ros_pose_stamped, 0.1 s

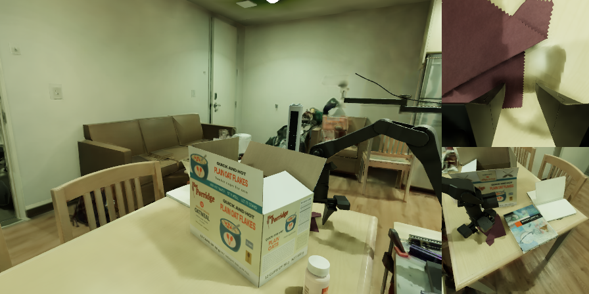R 370 -70 18, -3 1 -100, -93 -35 3, 41. Camera 231 753 448, 53 -82 -23, -84 -55 2
pose: {position: {x: 0.3695, y: -0.0700, z: 0.0183}, orientation: {x: 0.823, y: -0.568, z: -0.014, w: 0.006}}
gripper: {position: 0.0414}

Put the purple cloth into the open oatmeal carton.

pose: {position: {x: 0.3694, y: -0.0699, z: 0.0142}, orientation: {x: 0.822, y: -0.569, z: -0.015, w: 0.007}}
